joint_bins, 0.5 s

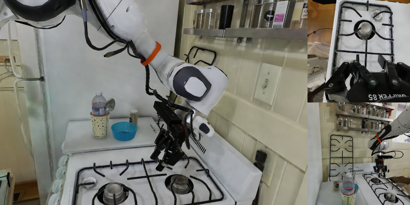R joints 3 33 -12 -97 10 98 -4, 530 -48 102, -49 12 -86, 18 98 4, 54. Camera 228 -526 504, 47 82 -33, 88 -47 7

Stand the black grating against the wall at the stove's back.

126 143 128 145 129 115 135 158
